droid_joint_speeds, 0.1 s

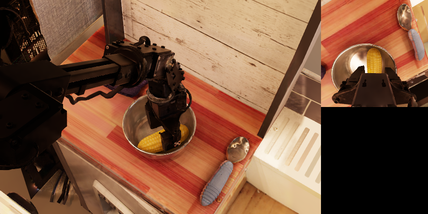R joints 0 16 24 -8 54 34, 298 -19 41, -5 -10 -99, -50 -86 11, 42. Camera 40 -190 595, 45 31 -84, 57 -82 0

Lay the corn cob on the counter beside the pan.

[-0.01, 0.05, -0.01, 0.00, -0.02, -0.01, 0.25]
